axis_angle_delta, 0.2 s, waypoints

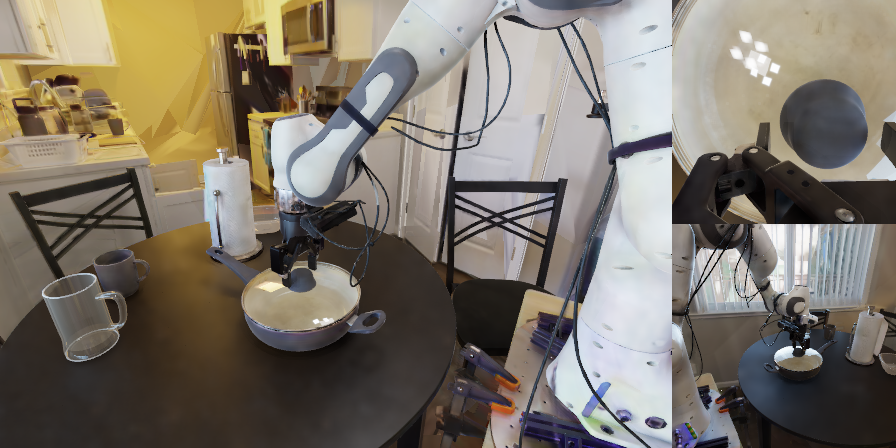R 561 99 113, 0 1 -100, 2 100 1, 81. Camera 129 577 527, 52 -75 -41, -82 -57 -1

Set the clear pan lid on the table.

position: -0.4 -0.1 -0.5; rotation: -0.94 -0.28 0.22 0.2; gripper: 8.2
